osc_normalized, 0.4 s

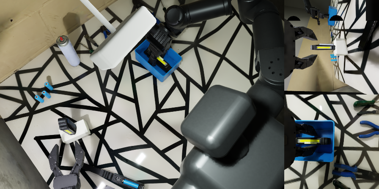R 406 -262 27, 1 1 -100, -9 -100 -1, 45. L 414 283 194, 72 -64 -26, 66 75 0, 66. Camera 130 190 1201, 18 -22 -96, -78 -63 0

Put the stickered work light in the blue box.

[-0.009, -0.006, 0.493, 0.000, 0.005, 0.000, 0.16, 0.000, 0.000, 0.000, 0.000, 0.000, 0.000, -0.22]
